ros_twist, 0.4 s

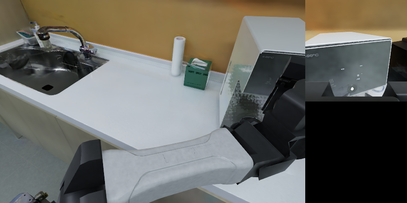R 498 -341 286, 99 -12 4, -12 -99 -1, 29. Camera 70 -210 544, 67 36 -65, 47 -88 0

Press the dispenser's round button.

twist: {linear: {x: 0.000, y: -0.001, z: -0.001}, angular: {x: 0.00, y: 0.00, z: 0.00}}
gripper: {position: 0.030}
